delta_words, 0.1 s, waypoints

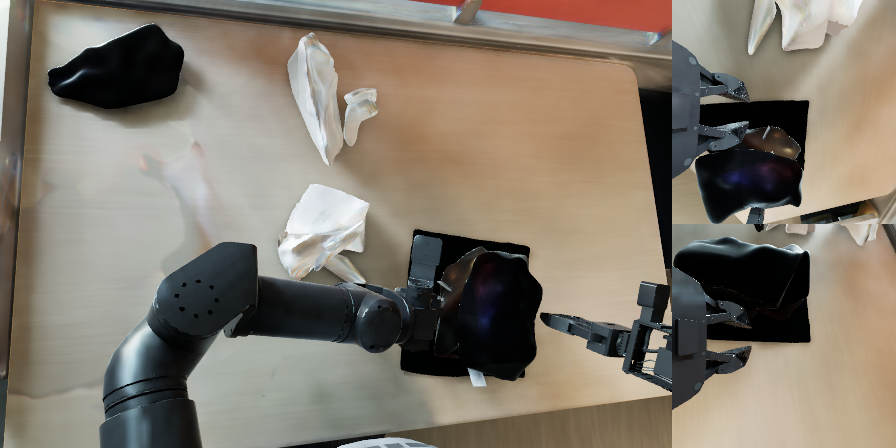R 701 840 -53, -17 95 27, 98 20 -8, 36. L 384 844 -9, 45 89 13, 89 -41 -21, 38. Camera 919, 23 96 16, 97 -24 0

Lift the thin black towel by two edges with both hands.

R left 4 down 18 near 2 tipaway 0 open 1 L right 2 down 16 near 2 tipaway 0 close 1
